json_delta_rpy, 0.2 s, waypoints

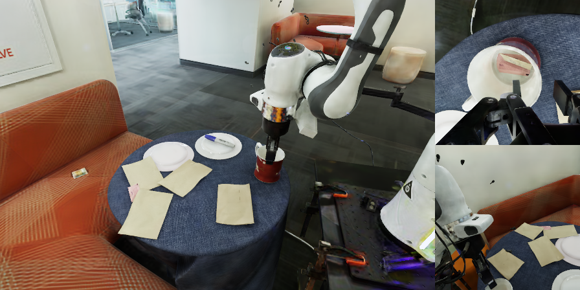R 348 -171 108, -1 -19 -98, 3 98 -19, 43. Camera 374 494 579, 18 -81 -56, -97 -22 2

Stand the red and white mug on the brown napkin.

{"arm": {"position": {"x": 2.5, "y": -0.9, "z": -25.4}, "rotation": {"roll": 0.9, "pitch": 0.0, "yaw": -0.6}}}
